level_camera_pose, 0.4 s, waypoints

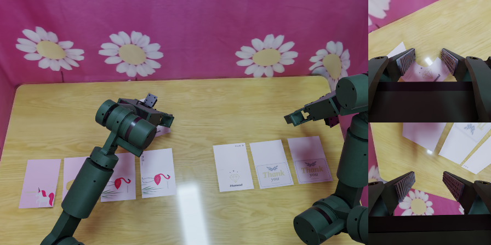R 310 817 450, -18 93 33, -87 0 -50, 61. L -74 913 505, 25 85 47, 88 0 -47, 60. Camera 929, 0 89 46, 100 0 0
R578704362482593533413500450061 L482728376525585547588500453060

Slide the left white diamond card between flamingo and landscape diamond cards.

R578704363482593533413500450060 L488728376524585548590500456060
